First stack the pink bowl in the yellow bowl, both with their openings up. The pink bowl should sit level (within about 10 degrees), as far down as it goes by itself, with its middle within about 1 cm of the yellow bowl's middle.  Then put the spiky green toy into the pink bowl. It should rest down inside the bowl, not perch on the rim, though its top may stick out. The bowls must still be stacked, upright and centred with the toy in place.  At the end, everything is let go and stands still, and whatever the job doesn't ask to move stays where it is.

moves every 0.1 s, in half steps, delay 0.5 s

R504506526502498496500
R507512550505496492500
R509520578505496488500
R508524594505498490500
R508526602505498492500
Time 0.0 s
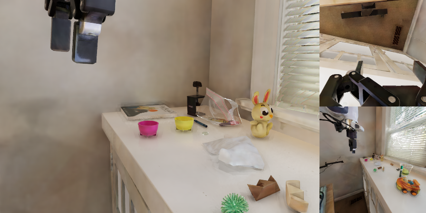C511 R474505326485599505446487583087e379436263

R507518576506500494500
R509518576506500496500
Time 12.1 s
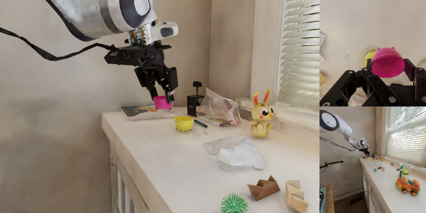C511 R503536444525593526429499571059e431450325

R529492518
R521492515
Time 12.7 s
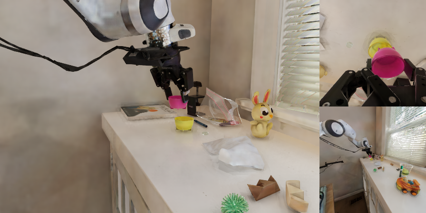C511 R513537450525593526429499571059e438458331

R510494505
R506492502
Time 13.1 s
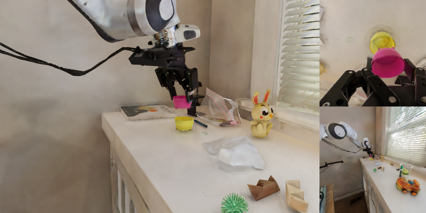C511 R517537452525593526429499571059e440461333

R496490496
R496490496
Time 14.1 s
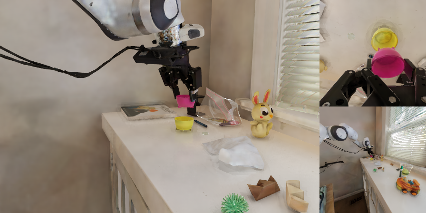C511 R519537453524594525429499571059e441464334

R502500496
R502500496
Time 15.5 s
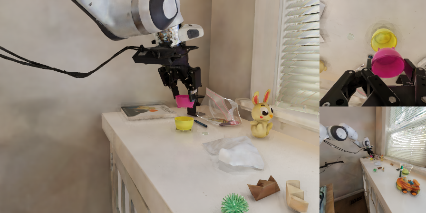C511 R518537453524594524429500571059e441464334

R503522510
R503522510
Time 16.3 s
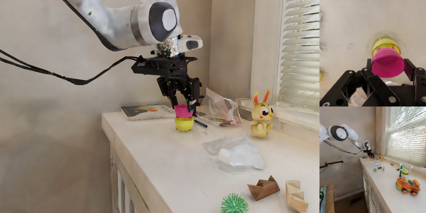C511 R517544451523594523429500570059e441464334

R503520512
R505512512
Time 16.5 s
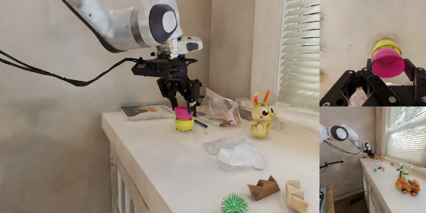C511 R517545451523594523429500570059e441464334

R505508512
R505508512
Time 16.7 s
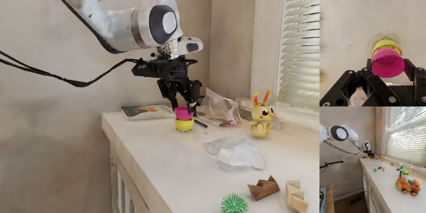C511 R517546451523594523429500570059e441464335

R505508512
R505508510
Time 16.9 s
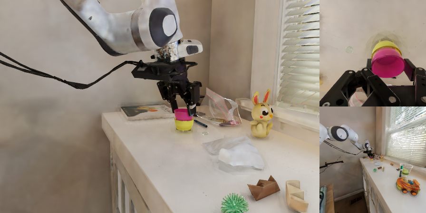C511 R517547451523594523429500570059e441465335

R502506506
R502502504
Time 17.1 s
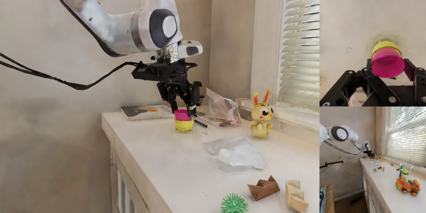C511 R517548451523594523429500570059e441465335

hold
hold
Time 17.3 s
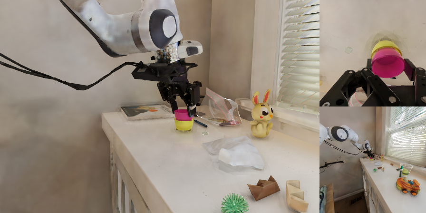C511 R517548452523594524429500570059e441465335

hold
hold
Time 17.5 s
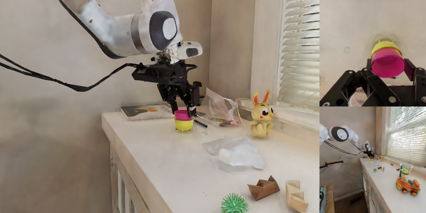C511 R517549452523594525429499571059e441465335

hold
hold
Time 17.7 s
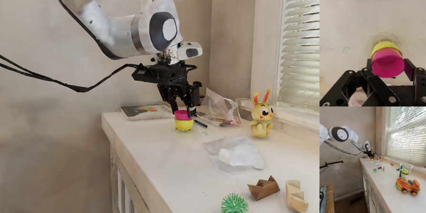C511 R517549453524594525429499571059e441466335

hold
R502500500500500500517
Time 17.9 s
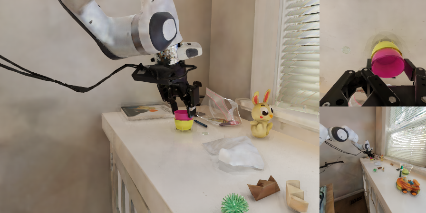C511 R517549453524594525429499571059e441466335

R502500500500500500517
R502500500500500500517
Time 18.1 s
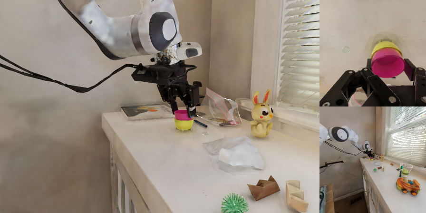C511 R517549453524594525429499571059e441466335

R502500500500500500511
hold
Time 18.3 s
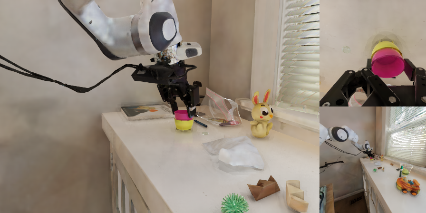C511 R518549453524594525429500571059e441466335

hold
hold
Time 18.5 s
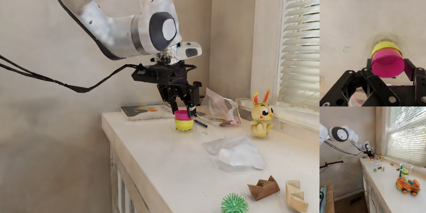C511 R518549453524594525429500571062e441466335

hold
hold
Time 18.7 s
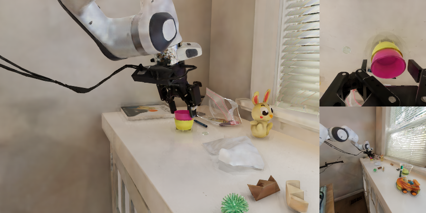C511 R518549453524594525429500571075e441466335

hold
hold
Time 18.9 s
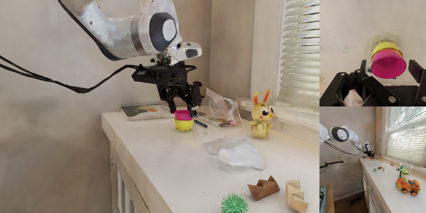C511 R518549453524594525429500571076e441466335

hold
R500474498
R500448496
R501424460
R497412422
R493430392
R484456375494496504500
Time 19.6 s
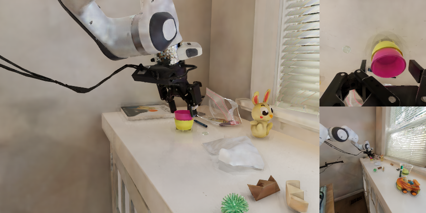C511 R518548453525594525429500571076e441466335

R474482369496494506500
R466496400499494508500
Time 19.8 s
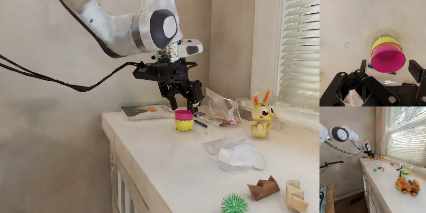C511 R519546453525593526430500571076e441465335

R464502402500494506500
R464502400500494506500
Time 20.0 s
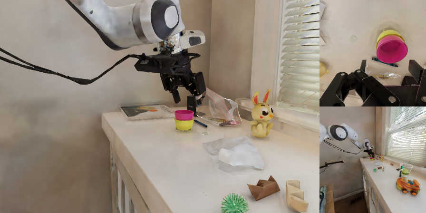C511 R521539450527593526431500572076e441462333

R467500392500494506500
R468498410500494506500
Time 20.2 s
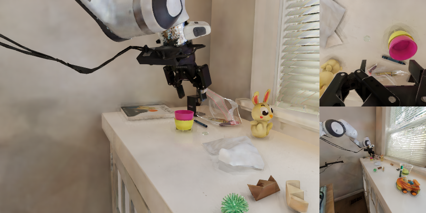C511 R523535443528593525431502573076e439457328

R470494406500494504500
R468494404502494504500
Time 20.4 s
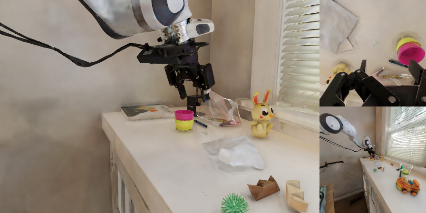C511 R524535436528593524431502573076e438453324

R469496394502494504500
R470496412502494504500
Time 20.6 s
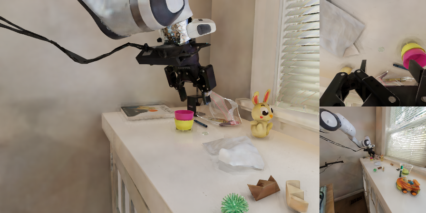C511 R524536430527593524431502573076e437450320

R472496408502494504500
R472496406502494504500
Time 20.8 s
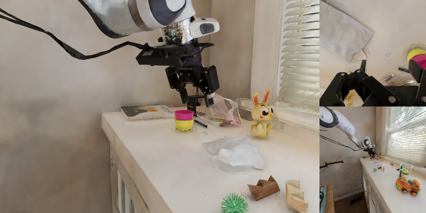C511 R524536424527593523431502573076e435447317

R473496395502494504500
R474496411502494502500
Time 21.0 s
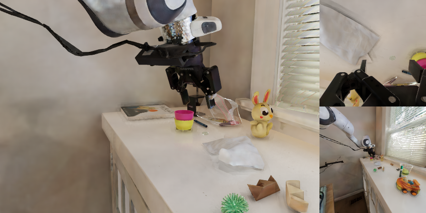C511 R524536418527593523431502573076e433445314

R474496409
R474496405
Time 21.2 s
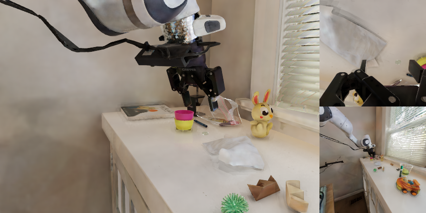C511 R524536412527594523431501573076e431442311

R475496395
R476496411
